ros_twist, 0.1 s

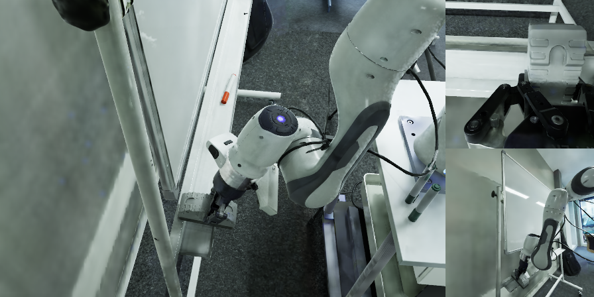R 588 207 52, 39 -1 -92, 1 100 0, 53. Camera 513 692 846, 6 -65 -76, -100 -9 0

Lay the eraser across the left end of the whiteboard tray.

twist: {linear: {x: -0.025, y: -0.003, z: 0.052}, angular: {x: 0.00, y: 0.00, z: 0.00}}
gripper: {position: 0.014}
